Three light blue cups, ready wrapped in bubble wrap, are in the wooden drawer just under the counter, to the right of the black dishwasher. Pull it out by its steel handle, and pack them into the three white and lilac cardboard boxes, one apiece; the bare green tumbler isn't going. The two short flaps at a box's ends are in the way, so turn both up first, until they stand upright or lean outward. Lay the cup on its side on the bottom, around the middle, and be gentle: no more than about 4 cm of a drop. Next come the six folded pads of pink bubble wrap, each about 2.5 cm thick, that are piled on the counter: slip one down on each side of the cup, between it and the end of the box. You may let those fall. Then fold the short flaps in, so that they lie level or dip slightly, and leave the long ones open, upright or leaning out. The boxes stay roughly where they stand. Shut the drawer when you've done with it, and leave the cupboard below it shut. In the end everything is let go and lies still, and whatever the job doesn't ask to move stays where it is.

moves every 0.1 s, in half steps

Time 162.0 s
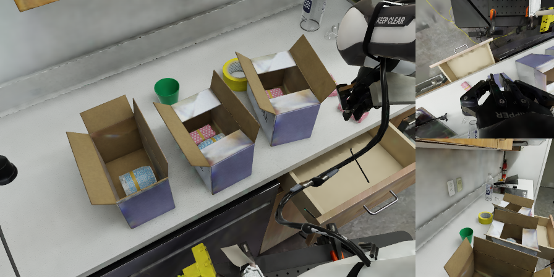C554 R574663378488599502401488489022e563549268

R679580503509458505500
R661604490511466508500
R652620479512470507500
R637634466512476507500
R627646455512480506500
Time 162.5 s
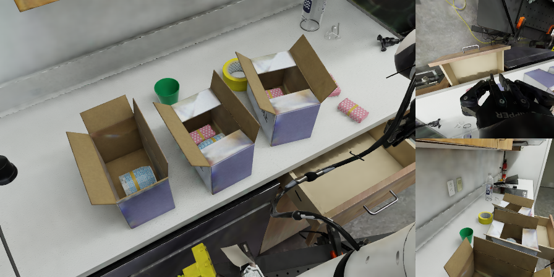C554 R601683370474596507408478467022e564550286

R621656447511482504500
R622662440508482503500
R620670441507482501500
R614678446505482502500
R587690463504486505500
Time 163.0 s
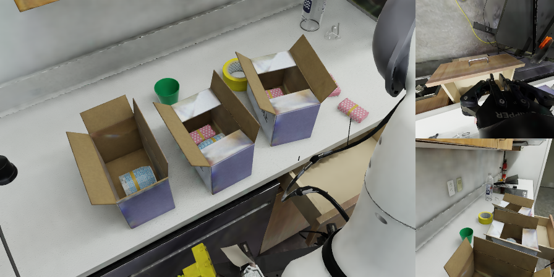C554 R616710356467594513413475458022e565560315

R568702479503488505500
R546712498502490504500
R529718510501492502500
R517694527503494501500
R511670537504496498500
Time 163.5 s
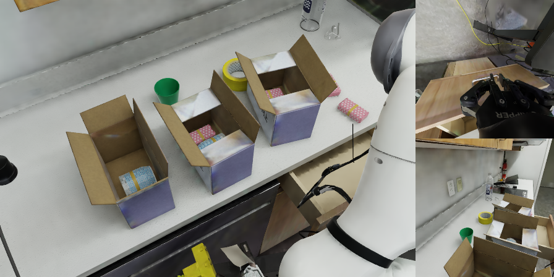C554 R619742353463592512415472455022e577582336

R503618558508498498500
R496576575510500498500
R483544599513502500500
R471526620519504502500
R453518644522508505500
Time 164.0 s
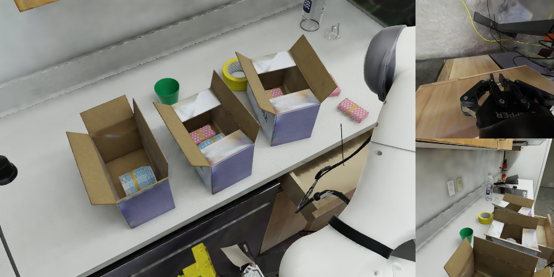C554 R614753364461591515416472453022e579592342

R443516660523508507500
R440516663523510507500
R440514663522510509500
R450514646520512508500
R458514631517510507500
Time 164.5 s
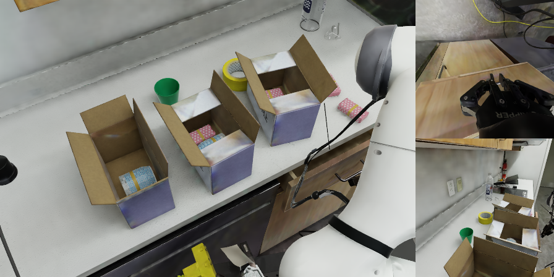C554 R601752388456586527417473452022e577594344

R472516604513510505500
R480518585510510502500
R487518570507508501500
R489520565504508500500
R494520552504508500500
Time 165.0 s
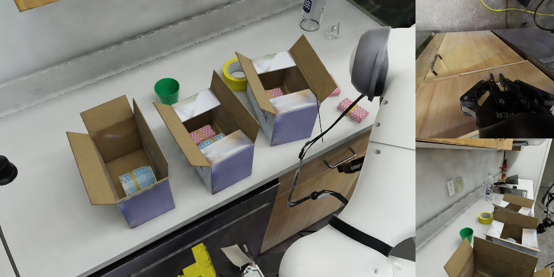C554 R596752398455584531417473452022e576596345

R500520542504508498500
R504520536504508498500
R507518530504506498500
R507518528504506498500
R507518528502506499500
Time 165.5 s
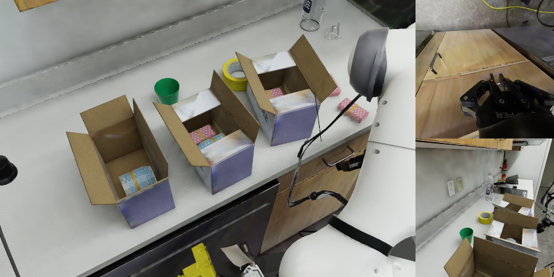C554 R596753400455584532416473452022e576596346

R504516527502506499500
R501512521
R499506516
R499500512
R498496510
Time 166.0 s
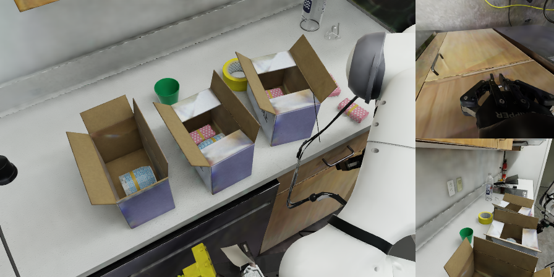C554 R596755402457584532415474454022e576599347

R498494510
R498494510
R498494510
R498494510
R498494510
R498494510
R498494510
R498494510
R509482487
R521472466
R536424459499496494540
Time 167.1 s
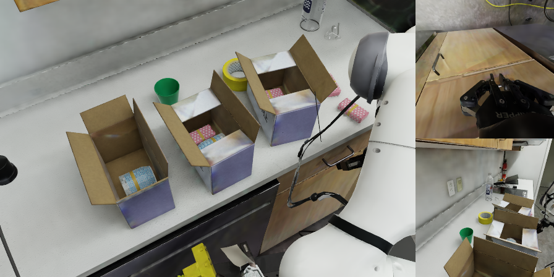C554 R597755402457584533415474455022e577599346

R544378448495492489540
R542334449490488483540
R532304456486486480535
R517296465479484475527
R509304472476482469518
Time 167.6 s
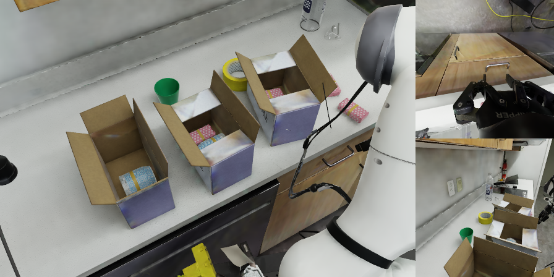C554 R608730404464588529415481451059e573582338

R494336507470480461510
R488368539467478454500
R477422573465476450500
R474466599464476448500
R481510586470482456500
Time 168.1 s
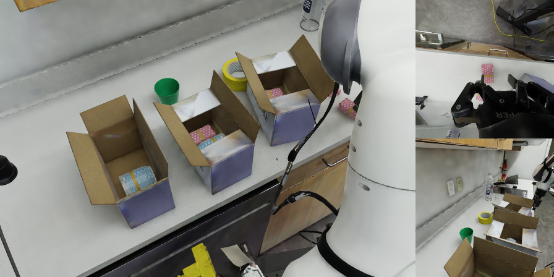C554 R602701422487599511420496441069e556571332

R493540565473486466500
R517548523478492477500
R536540492482494484500
R543524473484498490500
R540510468486498493500
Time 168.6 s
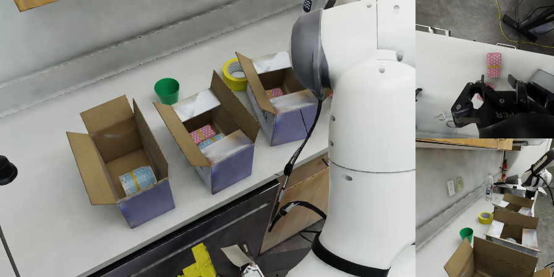C554 R599707432498600506422502438069e550579340

R530504466487498495500
R526504466488498497500
R519506471490498498500
R510506480495498498500
R504506489
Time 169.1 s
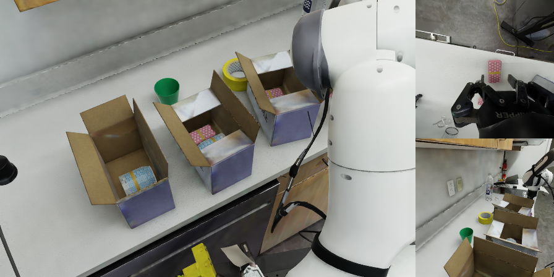C554 R603707428499600501422500437069e551579340

R497504495
R496502497
R496500497
hold
hold
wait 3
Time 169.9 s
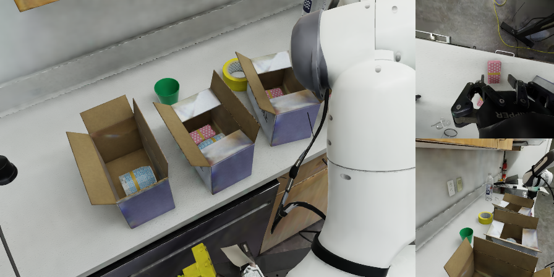C554 R603707428500600500422500437069e551580340

hold
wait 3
R498512501
R498528501
R499546503
R496562506500498500500
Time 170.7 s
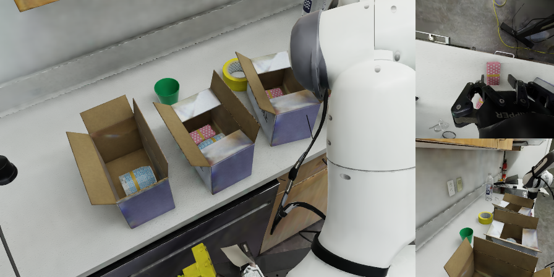C554 R602710426500600499423500437069e550580341

R498570510
R500572513503498501500
R503554516
R504536518
R505520520
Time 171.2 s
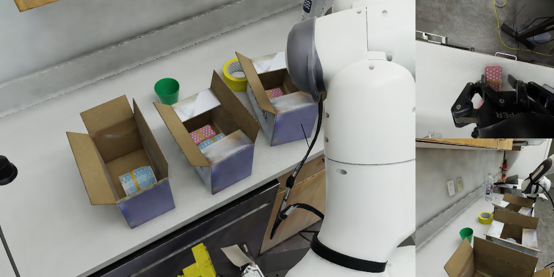C554 R602718425501600499423500436069e550584344

R503512521
R502508519504500503460
R502508514501500502460
R502508508501500502460
R500506504500500500460
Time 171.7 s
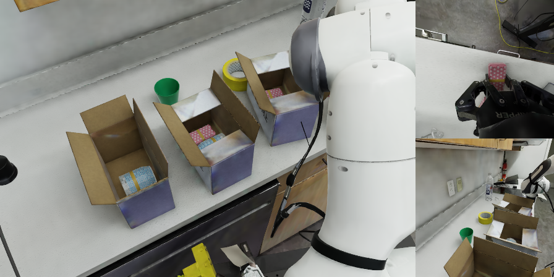C554 R602719428500600501423500436046e552586344

R498504501498500501460
R498502496498500501460
R498502496498500501460
R497502495498500501460
R497502495
R497502495
R497502495
R497502495
R497472495498512501490
